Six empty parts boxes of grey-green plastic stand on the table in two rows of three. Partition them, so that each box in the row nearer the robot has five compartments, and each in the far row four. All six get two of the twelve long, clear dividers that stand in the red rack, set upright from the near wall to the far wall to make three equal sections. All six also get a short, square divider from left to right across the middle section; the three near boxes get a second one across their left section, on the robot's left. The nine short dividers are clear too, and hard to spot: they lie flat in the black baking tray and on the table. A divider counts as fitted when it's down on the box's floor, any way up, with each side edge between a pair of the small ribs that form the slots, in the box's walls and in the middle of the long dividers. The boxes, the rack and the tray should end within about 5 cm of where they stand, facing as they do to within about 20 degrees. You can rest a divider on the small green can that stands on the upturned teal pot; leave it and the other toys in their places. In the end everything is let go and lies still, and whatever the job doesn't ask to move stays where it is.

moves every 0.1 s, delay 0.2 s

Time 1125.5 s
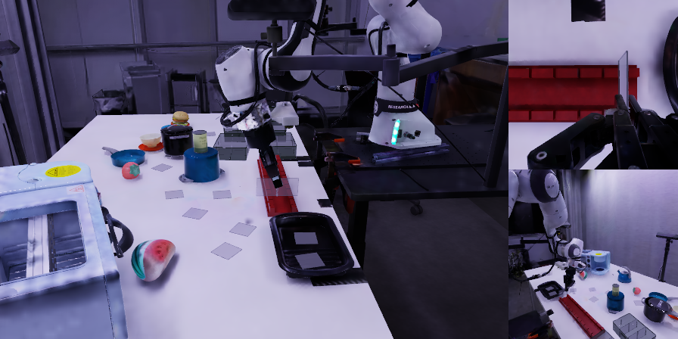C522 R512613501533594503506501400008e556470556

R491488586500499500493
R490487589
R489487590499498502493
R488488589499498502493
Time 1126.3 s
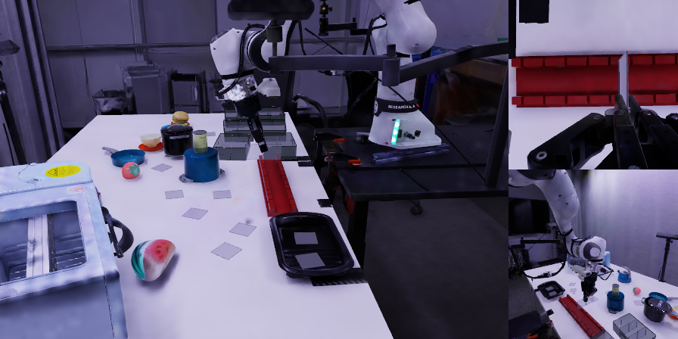C522 R504608553533595503505501400008e562460573

R483495588499498503493
R482497588499497503493
R481498588499497503493
R479498588499497503493
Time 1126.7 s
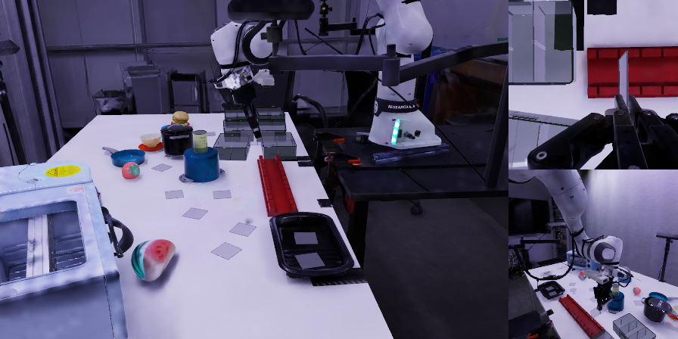C522 R500606581530595502505501400008e564459581

R477499588500497503493
R475502589500497502493
R474506590500497502493
R473509592500497501493
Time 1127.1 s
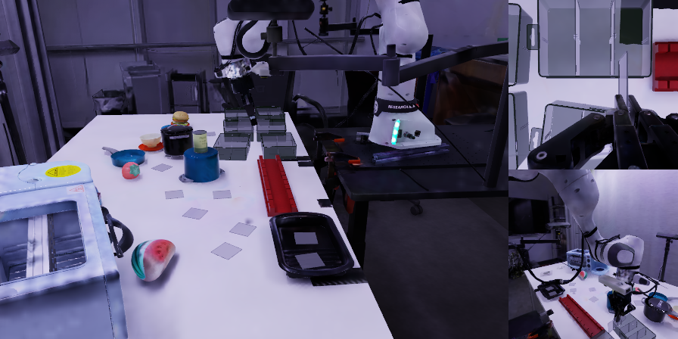C522 R497603608526596502505501400008e564459588

R472511593500497501493
R472512594500497500493
R473512594499497500493
R473512594499497499493
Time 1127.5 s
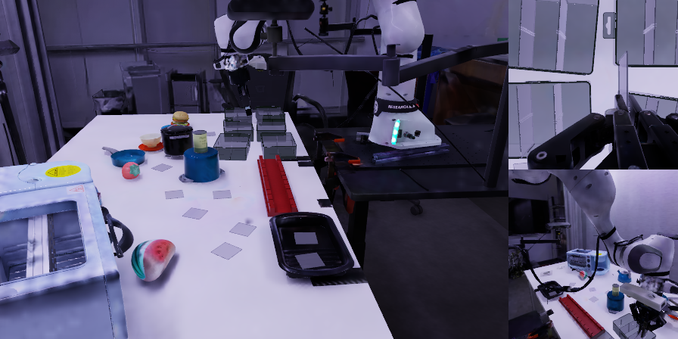C522 R493602635522597503506501400007e561462596

R474511593498498499493
R473512592498498499493
R473512586497498499493
R473514581497498499493
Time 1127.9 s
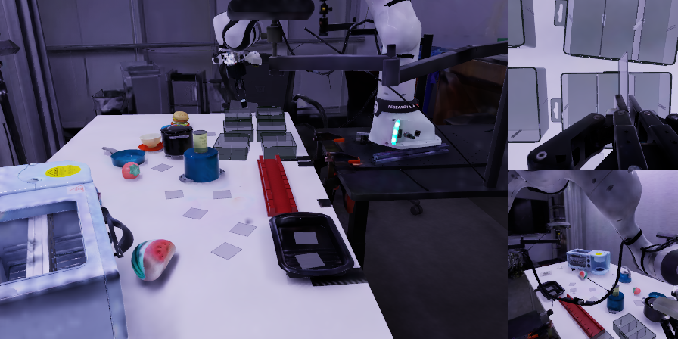C522 R488602663520598505507503400007e555470606

R474515572497499500493
R475515565497499500493
R478521554496499500493
R480526545496499500493
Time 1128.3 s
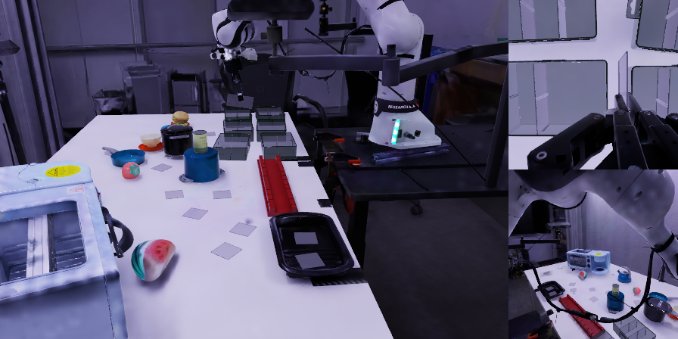C522 R484602687520598505508504400007e551480616

R483533529496499499493
R486537516496499499493
R488531506496499499493
R490523501496499500493
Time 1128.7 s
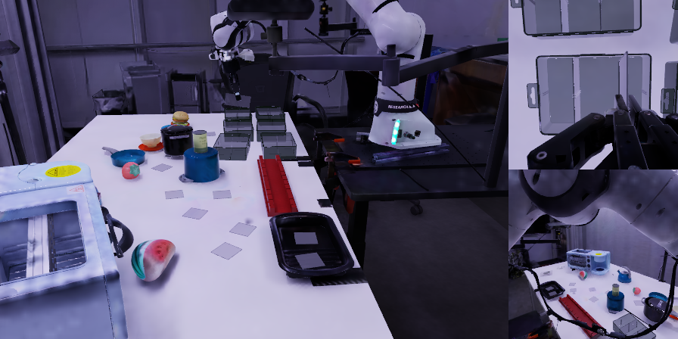C522 R481605699520598505508504400007e548489622

R492515500497499500493
R493510500497499501493
R493508499497499501493
R494509499496499501493
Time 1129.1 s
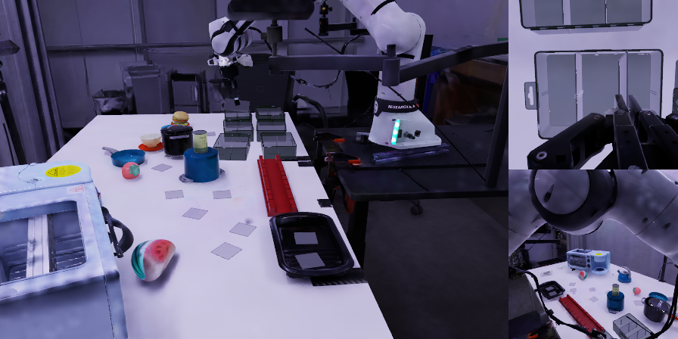C522 R480610700520598505508504400007e546494624

R495509500497499500493
R495507501
R496504502
R498501501
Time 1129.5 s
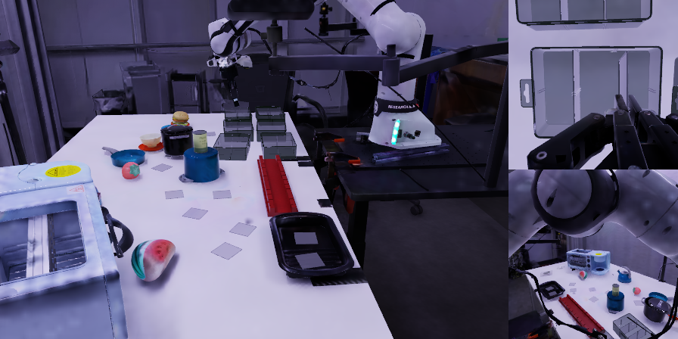C522 R479612700520598503509502400007e546496625

hold
R500498499
R501498499
R501499498
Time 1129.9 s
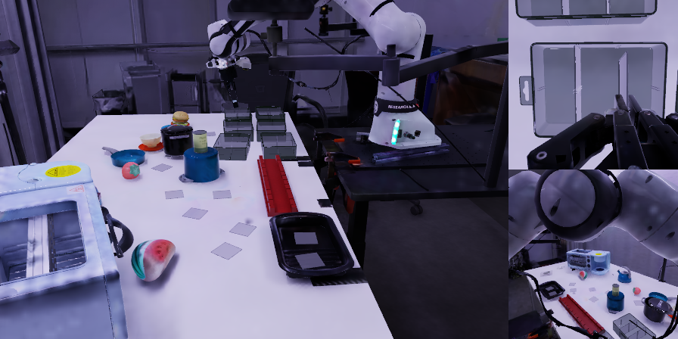C522 R478613701520598503509501400007e545498626

R501499498
R501499499
R502499499
R502499499
R502499499
R502499499
R502499499
R502499499
R502499499
R502499499
R501499499
R501498499
R501498499
R501498499
hold
R503499500
R505500501500500499493
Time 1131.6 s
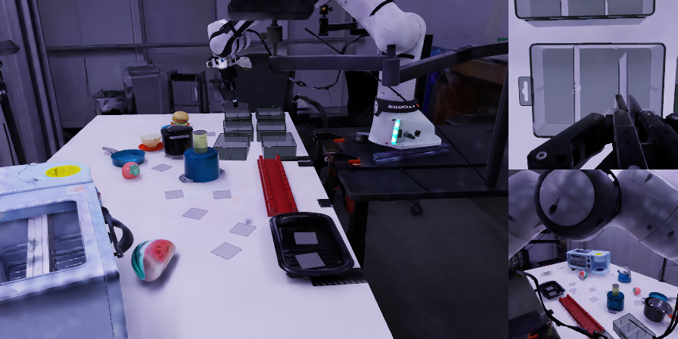C522 R479612700520598502509500400007e545497625

R508501501500499498493
R507501502
R509501503500499497493
R511501504501499496493
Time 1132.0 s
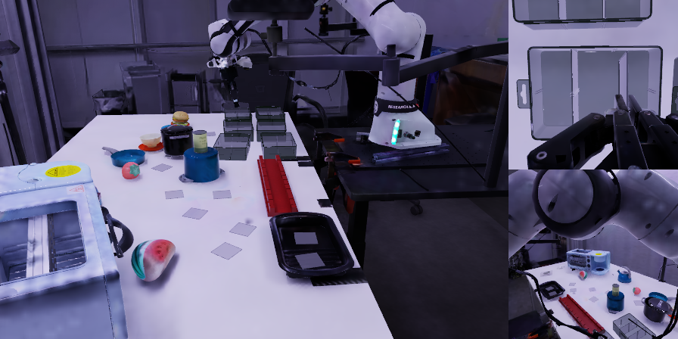C522 R480612700521598502509500400007e546497625

R511500505501499496493
R510501505501499496493
R508500505502498496493
R507501505502498497493
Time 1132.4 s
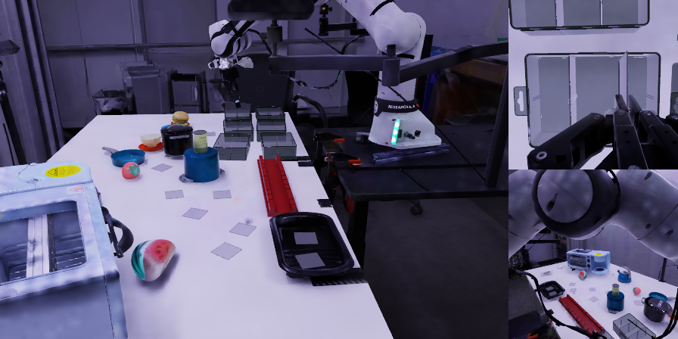C522 R482613699522598501508499400007e546497625

R505503505502498497493
R504504505502498498493
R503505506502498498493
R502505506502498496493
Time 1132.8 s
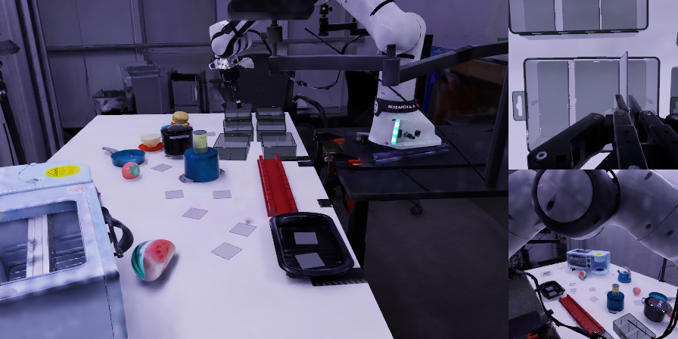C522 R483613699523597501508499400007e546497625

R500506507503498494493
R499507507503498491493
R496508508503499490493
R493510510504499491493
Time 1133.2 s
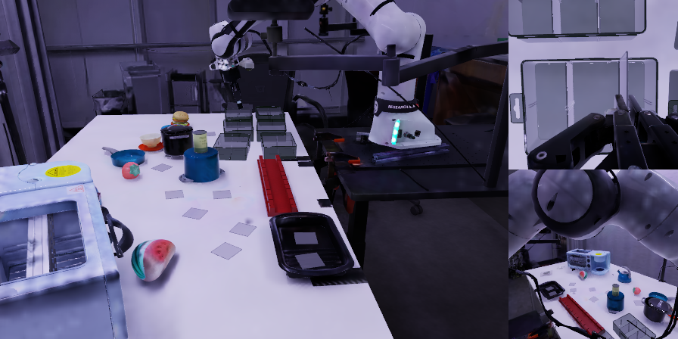C522 R484613698525597500509498400007e546497625

R491512512505500492493
R492511513505500494493
R493510513505500495493
R495508512505500496493
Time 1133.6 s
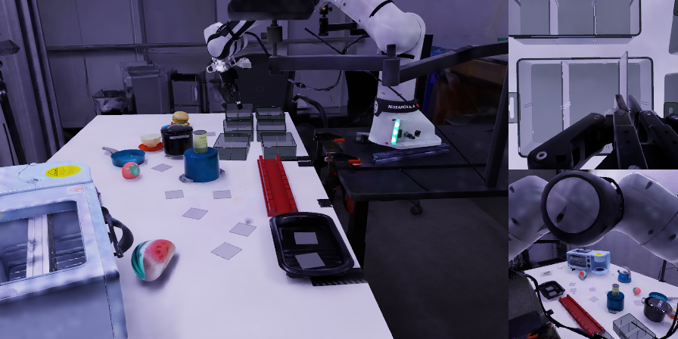C522 R483614697531595500510496401007e544501625

R496506512505500497493
R496506511505500497493
R496505510504500497493
R495505509504500498493
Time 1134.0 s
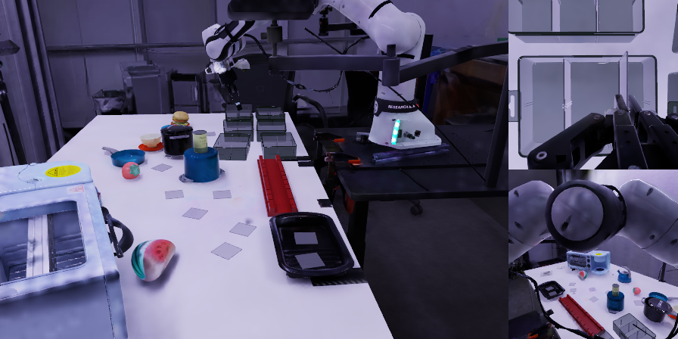C522 R483615698533594500510497401007e543504625

R493502508503500499493
R493499506
R495496504
R497495503
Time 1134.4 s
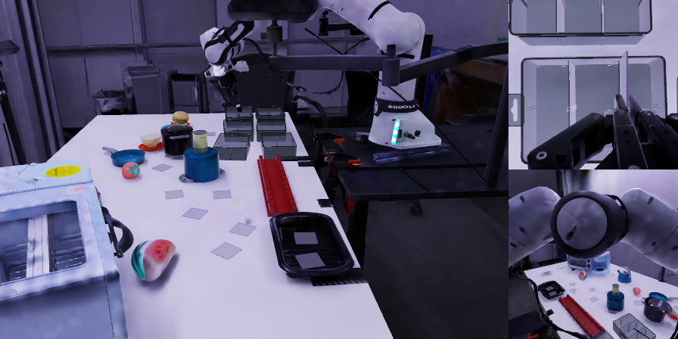C522 R483617700536593503510499400007e542507625

R499496501
R501498499
R501500498
R502500498
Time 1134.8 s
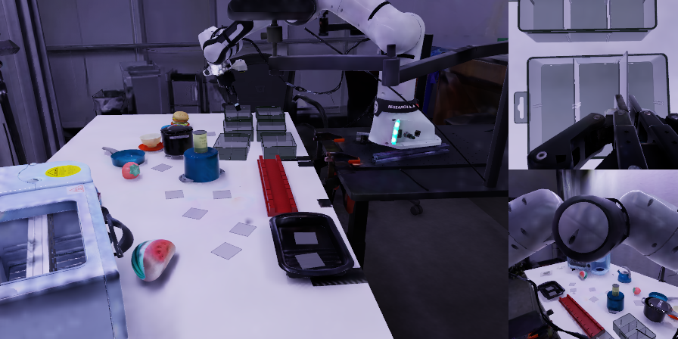C522 R481616701535593504510501401007e541508626

R502500498
R502500498
R502500498
R502500498
R502500498
R501500498
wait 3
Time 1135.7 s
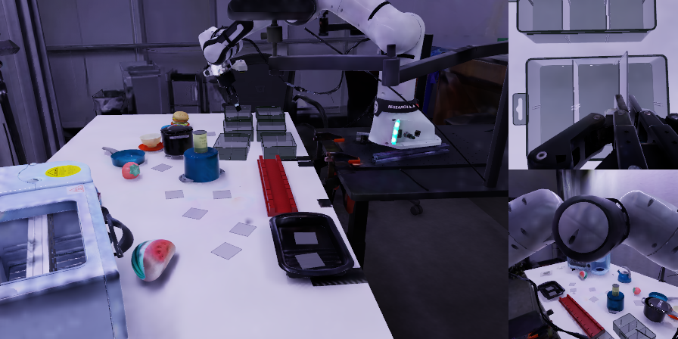C522 R482616701536593504510500400007e541508626

hold
R499498500500498501493
R499498501500496501493
R499499501500496501493
R498500501500497501493
R498501501
R498501502
R499501502
